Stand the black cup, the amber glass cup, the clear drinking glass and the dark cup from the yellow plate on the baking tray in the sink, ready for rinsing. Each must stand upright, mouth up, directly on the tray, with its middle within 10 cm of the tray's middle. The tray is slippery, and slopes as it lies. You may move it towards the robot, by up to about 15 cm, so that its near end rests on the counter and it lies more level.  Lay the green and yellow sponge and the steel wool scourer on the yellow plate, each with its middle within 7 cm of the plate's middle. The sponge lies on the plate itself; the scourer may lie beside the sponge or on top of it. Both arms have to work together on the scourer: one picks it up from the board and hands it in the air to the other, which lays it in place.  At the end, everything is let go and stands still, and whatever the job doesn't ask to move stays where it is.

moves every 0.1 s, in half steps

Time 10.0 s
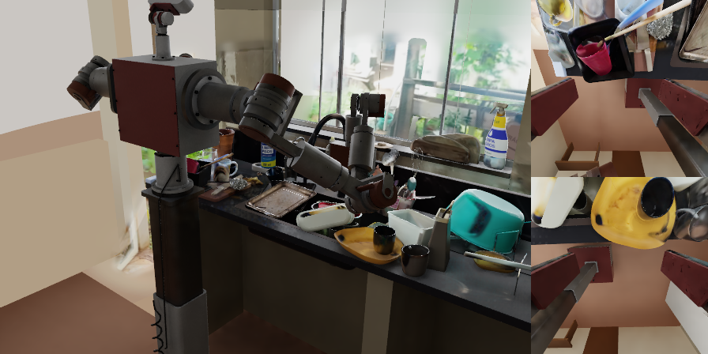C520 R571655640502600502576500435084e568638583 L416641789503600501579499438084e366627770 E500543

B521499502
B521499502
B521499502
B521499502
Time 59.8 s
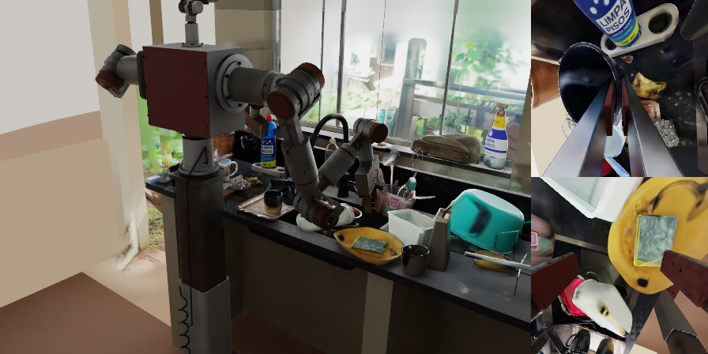C520 R595677664520597511459518411083e532655616 L486663830495589545559539430006e410613784 E500543

L541440475500518500496e530488487
L522468486502508499496
L505492496
hold
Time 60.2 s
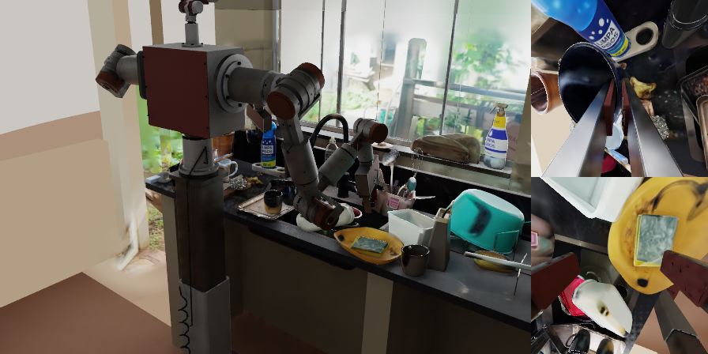C520 R595677664520597511459518411083e532655615 L491657827499589546555539426006e414612783 E500543

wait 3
L502508493498504501496e501506494
L507532469501512504496e497528480
L509562440502522506496e489556460
L513588406501534507496e480582439
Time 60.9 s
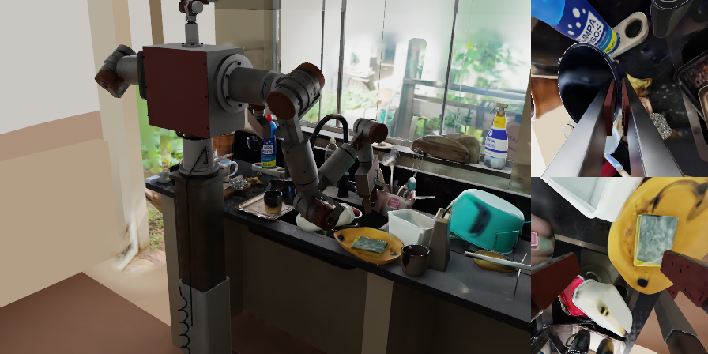C520 R595677664520597511459518411083e532655616 L492666818501588547544542420006e412620776 E500543

L511602377501542507496e471598418
L506608348499546506496e463608397
L499602330498546504496e455606381
L493588320496544501496e448598368
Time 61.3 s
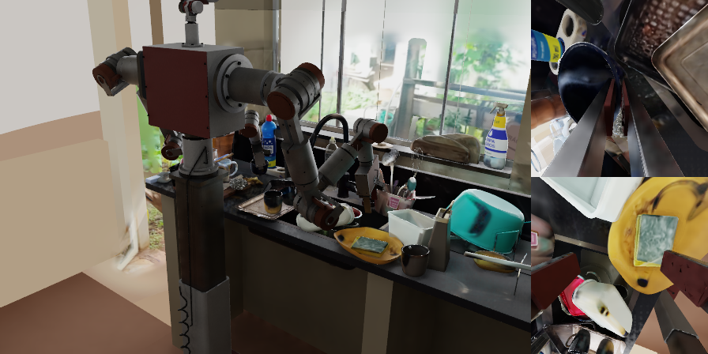C520 R595677664520597511459518411083e532655616 L493686786515588545512543411005e404641754 E500543

L487568317496542498496e441586360
L480548325498538497496e437570358
L475530344496532495496e440552364
L473512369496524495496e442536378
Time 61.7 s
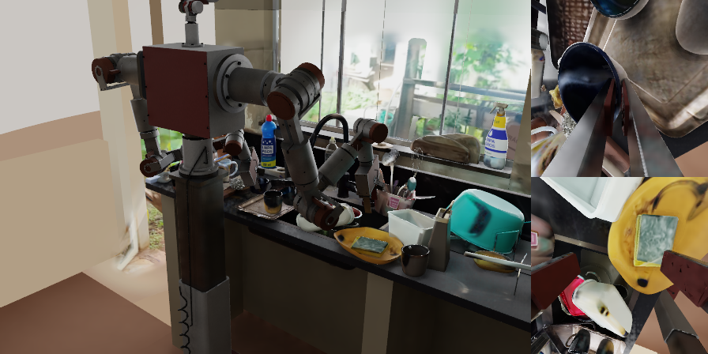C520 R595677664520597511459518411083e532655616 L490694752529588537488542410005e392655726 E500543

L473502394496516495496e453522397
L479498425498512497496e462512423
L487500457499506498496e477506454
L495500484e489502483
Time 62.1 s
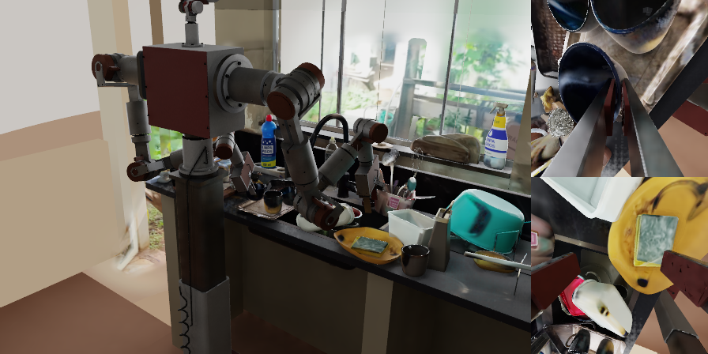C520 R595677664520597511459518411083e532655616 L486694738533588534483541411005e385658712 E500543

hold
hold
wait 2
L500508500
L500516500502502499496
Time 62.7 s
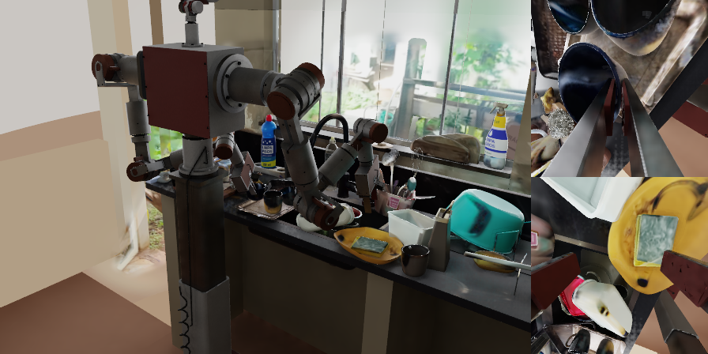C520 R595677664520597511459518411083e532655616 L487694738535587534483541411005e385658711 E500543

L499518498503502498496
L497520500e485502481
L497518500502500499496e487500477
L496520498
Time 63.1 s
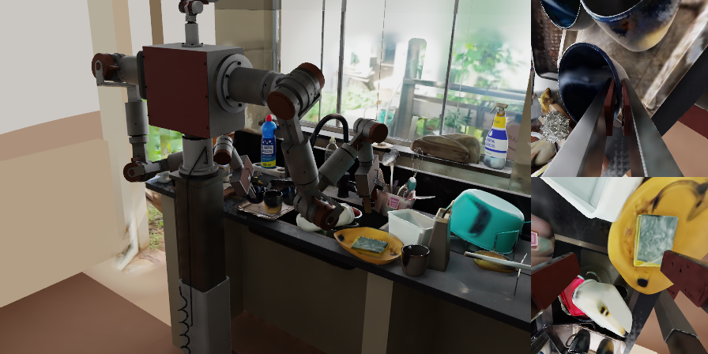C520 R595677664520597511459518411083e532655616 L487698738536586535483543411005e382659709 E500543

L499518498502500499496
L499518498503500498496
L499518498
L499518498e491500482
